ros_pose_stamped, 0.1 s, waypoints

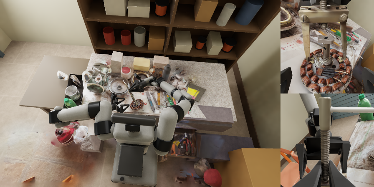R 363 72 177, -56 83 -8, 76 47 -45, 9. L 296 101 106, 48 -86 -15, -75 -49 45, 89. Camera -199 -32 1178, 48 2 -88, 7 -100 2
right_pose: {position: {x: 0.3635, y: 0.0719, z: 0.1769}, orientation: {x: -0.485, y: -0.554, z: -0.171, w: 0.655}}
right_gripper: {position: 0.0093}
left_pose: {position: {x: 0.2962, y: 0.1012, z: 0.1063}, orientation: {x: 0.724, y: -0.223, z: 0.470, w: 0.452}}
left_gripper: {position: 0.0891}

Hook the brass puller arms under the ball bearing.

right_pose: {position: {x: 0.3587, y: 0.0708, z: 0.1683}, orientation: {x: -0.483, y: -0.554, z: -0.172, w: 0.656}}
right_gripper: {position: 0.0000}
left_pose: {position: {x: 0.2961, y: 0.1011, z: 0.1064}, orientation: {x: 0.724, y: -0.223, z: 0.470, w: 0.453}}
left_gripper: {position: 0.0900}
